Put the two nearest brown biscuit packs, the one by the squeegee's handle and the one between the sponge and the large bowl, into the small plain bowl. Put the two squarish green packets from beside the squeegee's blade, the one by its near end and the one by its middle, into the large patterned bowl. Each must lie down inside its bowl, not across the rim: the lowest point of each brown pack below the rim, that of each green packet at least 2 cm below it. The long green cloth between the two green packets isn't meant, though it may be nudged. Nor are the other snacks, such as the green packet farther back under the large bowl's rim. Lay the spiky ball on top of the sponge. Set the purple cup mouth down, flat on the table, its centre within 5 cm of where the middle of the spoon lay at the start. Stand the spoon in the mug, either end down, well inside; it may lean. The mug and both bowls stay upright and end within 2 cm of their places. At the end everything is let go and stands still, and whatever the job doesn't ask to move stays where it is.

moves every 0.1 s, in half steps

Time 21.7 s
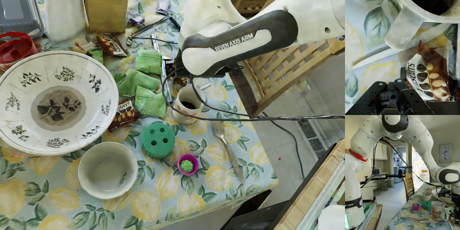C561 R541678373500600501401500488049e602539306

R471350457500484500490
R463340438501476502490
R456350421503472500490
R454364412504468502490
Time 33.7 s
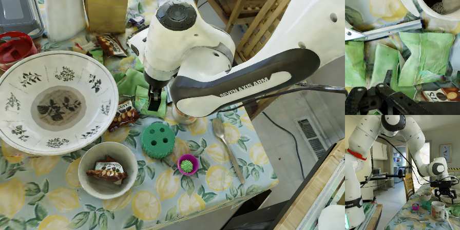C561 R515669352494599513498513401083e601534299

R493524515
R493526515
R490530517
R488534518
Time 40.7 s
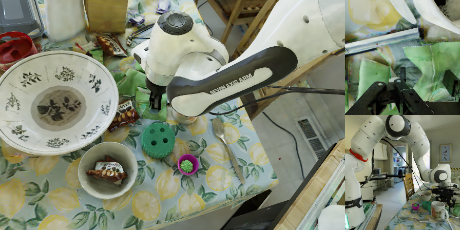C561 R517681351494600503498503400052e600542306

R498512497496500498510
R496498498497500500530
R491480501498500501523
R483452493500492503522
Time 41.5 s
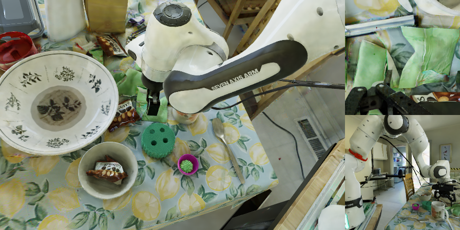C561 R514674349493600502506503400083e601539304

R506488498
R507494500
R504494499
R501492502
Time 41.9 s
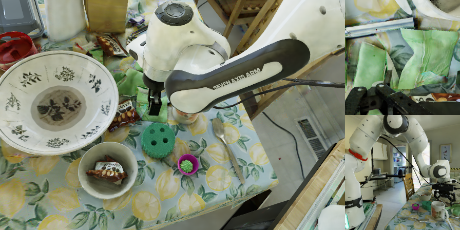C561 R515674349494600502506502400083e602538304

R500492500
R499492498
R499496498
hold
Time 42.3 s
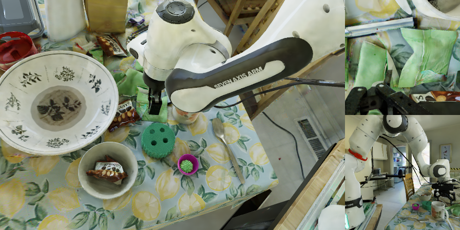C561 R515673349493600502506502400083e602537304

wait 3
R499506506500502500500
R500512507500506500500
R500516510502508499500
R500522510502510499500
R498526511503510500500
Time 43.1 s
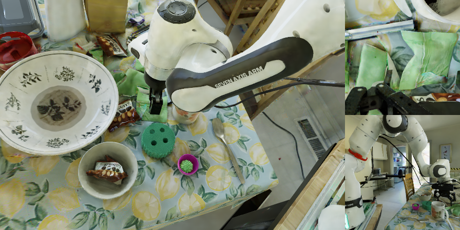C561 R516673349494600502505502400083e602537304

R494528509503510500500
R491532509503510500500
R487534507503508500500
R486534508504506502500
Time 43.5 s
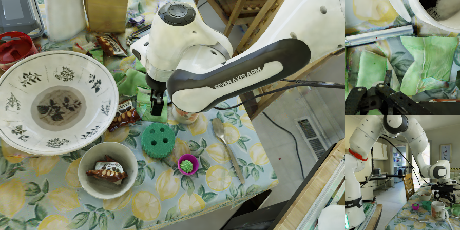C561 R517675349495600501503501400083e602538304

R484536509504506502500
R483536510504506502500
R483534510504506502500
R481536511504506502500
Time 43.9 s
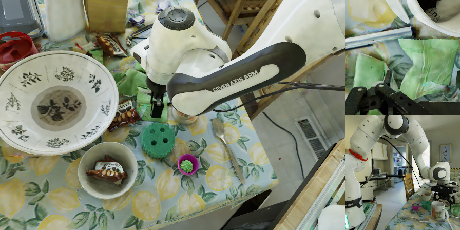C561 R517678349495600501503501400083e601539305

R479536512505504504500
R480536514505504504500
R480536514504504502500
R480536514506504501500
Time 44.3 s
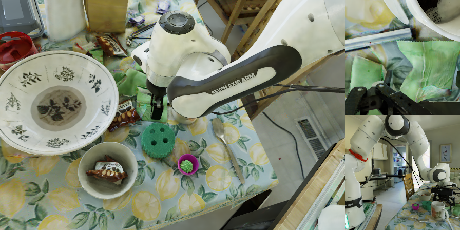C561 R518680348494600500502501400083e600540305

R479532512506504501500
R477530512507504503500
R478528511507504503500
R479528512507504503500
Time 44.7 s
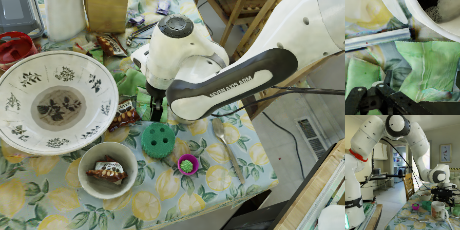C561 R517682348494600500502501400083e600541306

R481528511506504501500
R481528511506504501500
R481528511506504501500
R480526514506504501500
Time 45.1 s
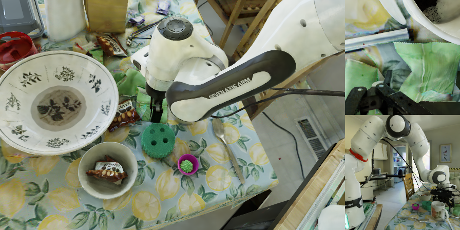C561 R517683347494600500502500400083e599542306

R480528514507504503500
R480528514507504503500
R480528514507504503500
R480528514506504501500
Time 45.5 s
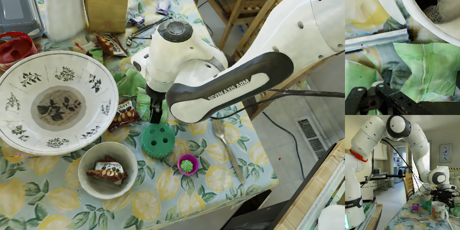C561 R517685347494600500502500400083e599543306

R480526514506504501500
R482526516506504501500
R482528516507504500500
R482528516507504500500
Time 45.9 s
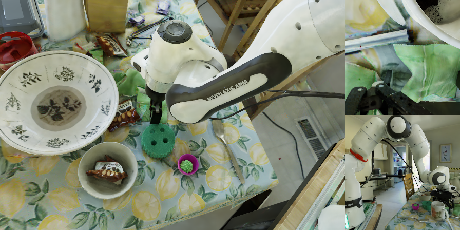C561 R517686347494600500502500400083e598543306

R480528514508504501500
R480528514507504503500
R480530514507504503500
R500500500500500500500
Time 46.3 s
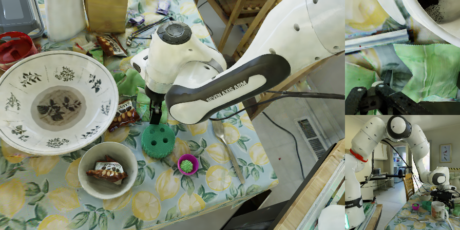C561 R517686347494600500502500400083e598544306

hold
hold
hold
R502500499
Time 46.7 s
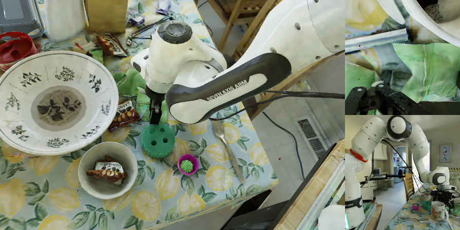C561 R517686347493600500502500400083e598544307

R501500494
R503498493
R501498492
R503498493502500499495
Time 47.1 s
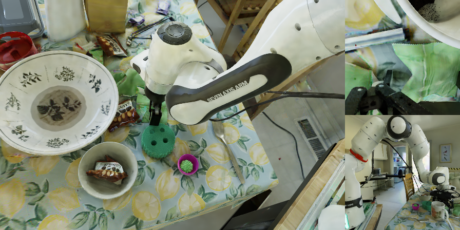C561 R517686346493600499502499400082e598544307

R503496493502500499495
R503498498502500499494
hold
hold
